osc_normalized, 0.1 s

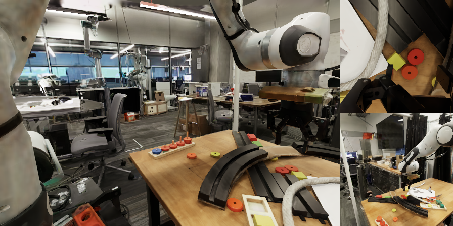R 624 -169 99, -1 2 -100, 11 99 2, 62. Camera 61 -295 305, 63 75 -21, 76 -65 -3

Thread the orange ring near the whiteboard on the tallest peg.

[0.049, 0.004, -0.039, -0.004, -0.008, 0.065, -0.51]
